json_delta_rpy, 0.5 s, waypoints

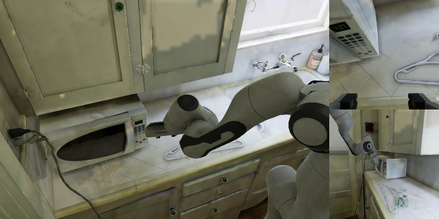R 523 79 227, 40 0 -91, -38 -91 -17, 56. Camera -38 544 1033, 57 -47 -67, -63 -77 0

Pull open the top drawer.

{"arm": {"position": {"x": -89.1, "y": -113.5, "z": -41.4}, "rotation": {"roll": 11.5, "pitch": 0.9, "yaw": 4.4}, "grip": 0.73}}
